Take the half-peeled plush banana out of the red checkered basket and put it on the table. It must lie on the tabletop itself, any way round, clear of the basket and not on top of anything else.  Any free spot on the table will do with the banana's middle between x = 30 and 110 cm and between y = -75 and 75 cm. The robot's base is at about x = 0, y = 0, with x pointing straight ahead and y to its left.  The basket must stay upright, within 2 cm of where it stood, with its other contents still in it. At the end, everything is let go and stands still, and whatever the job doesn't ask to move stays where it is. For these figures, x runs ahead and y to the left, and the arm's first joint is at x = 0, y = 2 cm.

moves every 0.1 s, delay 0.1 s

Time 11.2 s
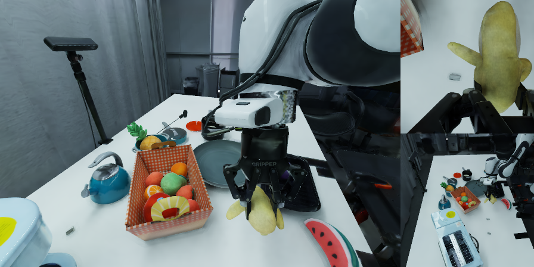C530 R527580301503595468600495493041e615441320

R493543499
R493540499
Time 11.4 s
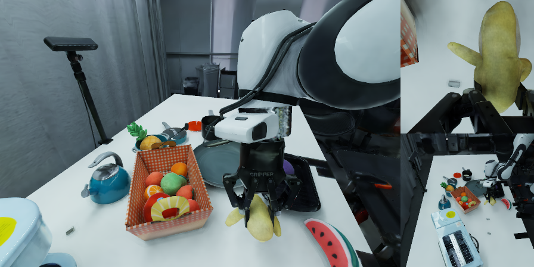C530 R528587301503594467600495493041e611444322

R492532499
R491525500
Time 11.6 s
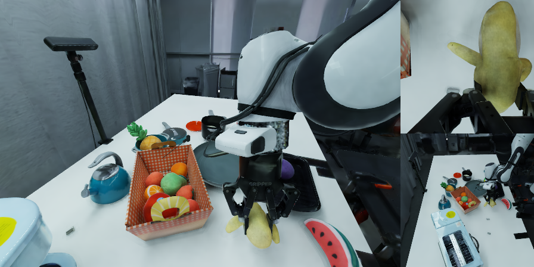C530 R528592300503594467600495493041e609446323

R490517500
R489511500
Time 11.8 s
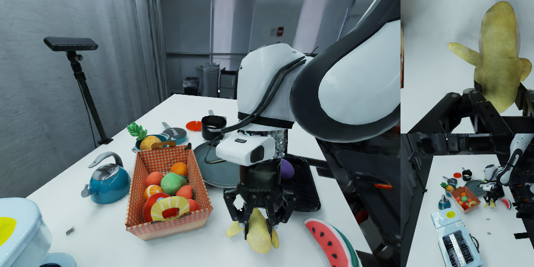C530 R528594300503594466600494493041e607447323

R489507501501500503531
R489505501501499503531
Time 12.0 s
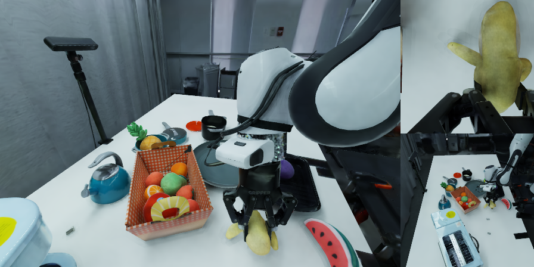C530 R528594300503594466600495492044e607448324

R490502501501499503531
R490501501501499503523
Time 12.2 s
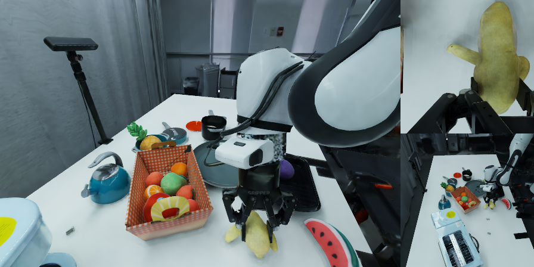C530 R528594300502594466600495492057e607448324

R491491501501499502514
R492481500501499502505
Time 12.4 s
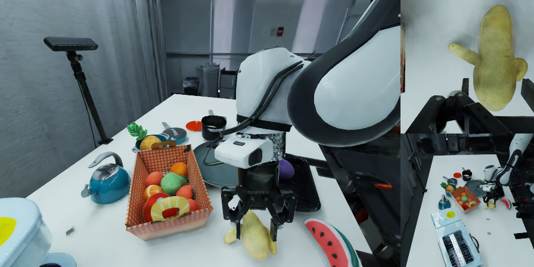C530 R527594300502594466600495492071e607448324

R493464500
R496450500
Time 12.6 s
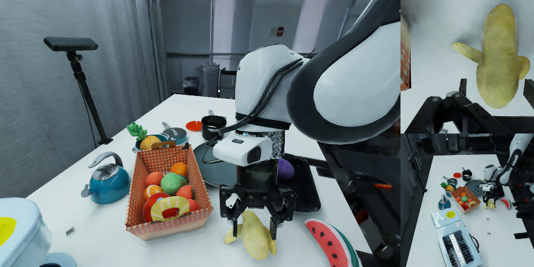C530 R526591300501594467600496493071e608446323

R498444501
R500445501
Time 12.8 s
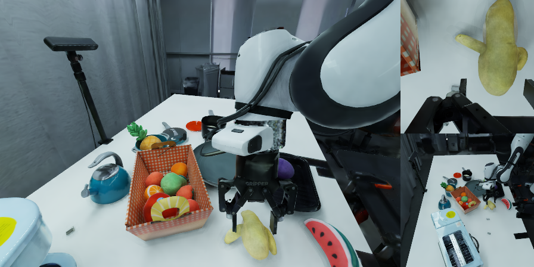C530 R525584300501594467600497494071e612443322

R501461501
R503478500
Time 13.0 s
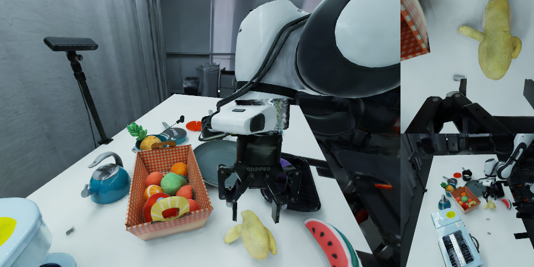C530 R525576300501594467600497495071e616440320

R503492500
R504499500
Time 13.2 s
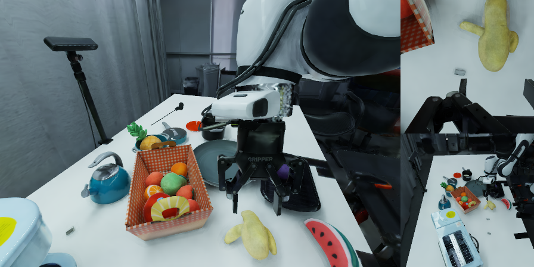C530 R525574300501594467600498495071e618439319

R504501500
R503501500
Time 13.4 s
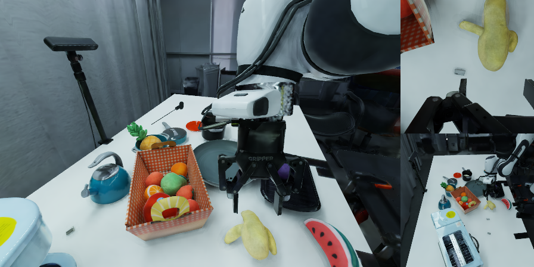C530 R525574300501594467600497495071e618439319

R502500500
hold
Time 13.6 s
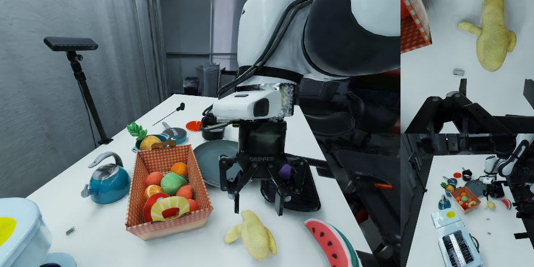C530 R525574300501594467600497494071e618439319

hold
hold
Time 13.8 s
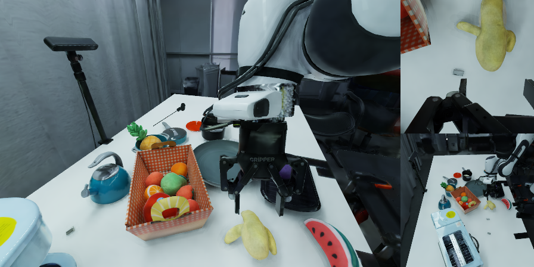C530 R526574300501594467600496493071e618439319

hold
hold
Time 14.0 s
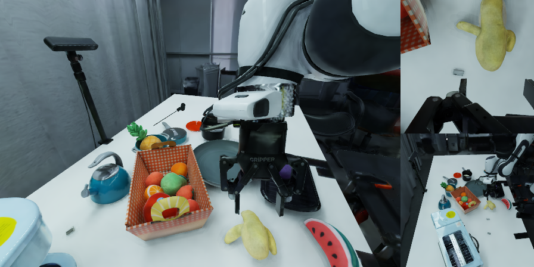C530 R526574300501594467600496493071e618439319

hold
hold
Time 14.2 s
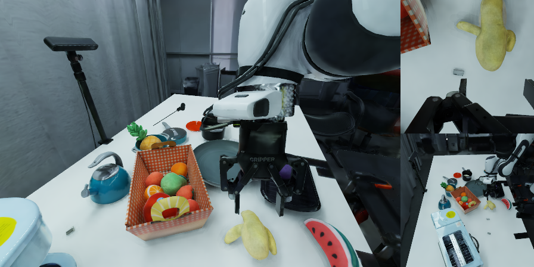C530 R525574300501594467600497493071e618439319

hold
hold
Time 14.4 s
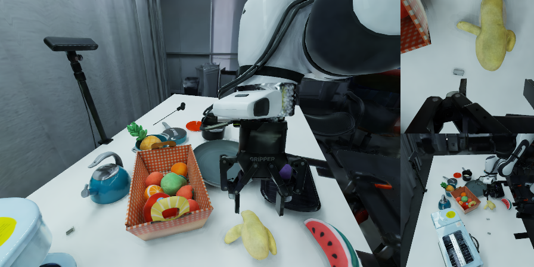C530 R526574300501594467600497493071e618439319

hold
hold
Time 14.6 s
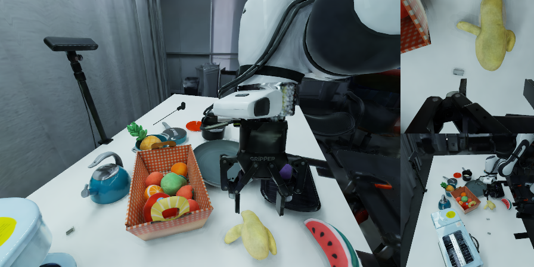C530 R526574300501594467600497493071e618439319

hold
hold
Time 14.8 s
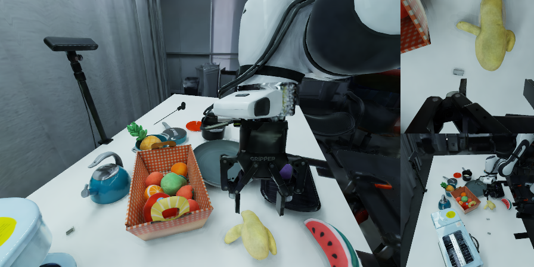C530 R526574300501594467600497493071e618439319

hold
hold
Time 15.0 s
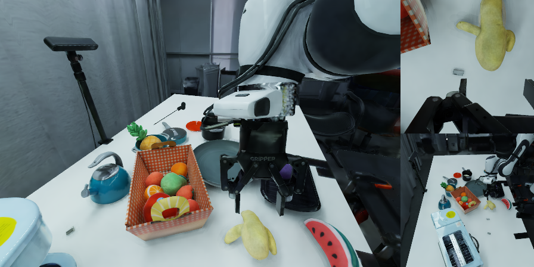C530 R526574300501594467600497493071e618439319

done
